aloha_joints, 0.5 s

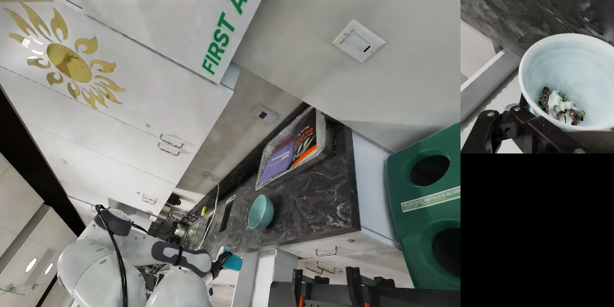R joints 56 36 14 -117 -121 146 -42, 281 600 297, 62 44 -65, 61 -79 3, 83. Camera 67 -538 737, 57 80 -21, 24 -40 -88
[0.970, 0.631, 0.242, -2.046, -2.116, 2.546, -0.736, 0.94]

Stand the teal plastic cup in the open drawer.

[0.976, 1.037, 0.248, -1.770, -2.323, 2.482, -0.588, 0.94]
